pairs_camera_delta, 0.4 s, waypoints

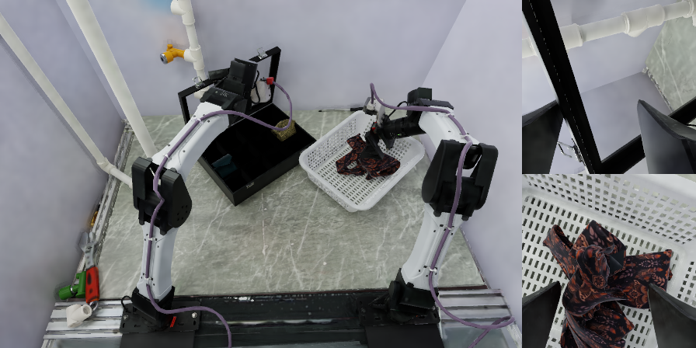R 340 -95 953, -64 10 76, 46 -75 48, 84. L -133 -249 860, -26 -46 85, 12 86 50, 70. Camera 851, -2 -57 -82

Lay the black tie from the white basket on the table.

R: position x=+2 y=+11 z=+10 rotation rx=-1.7 ry=+0.1 rz=+0.0 grip=+1 | L: position x=+51 y=+61 z=-8 rotation rx=-1.4 ry=+2.4 rz=+1.4 grip=-19
